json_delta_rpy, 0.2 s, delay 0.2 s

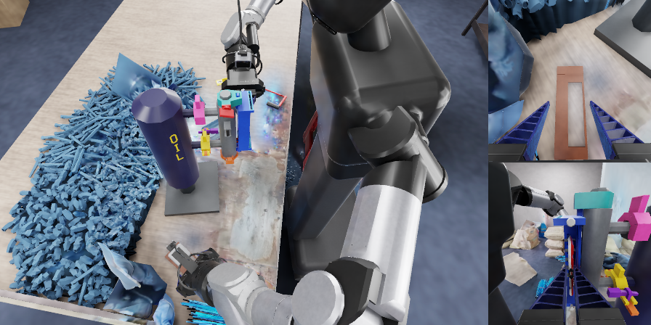R 255 -27 333, -2 100 0, 100 2 1, 13. L 430 287 36, 49 -42 -77, -65 -76 0, 73. Camera 278 469 887, -3 -53 -85, -100 5 0

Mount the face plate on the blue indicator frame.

{"right": {"grip": 0.11}, "left": {"position": {"x": 2.1, "y": -3.3, "z": -3.3}, "grip": 0.72}}
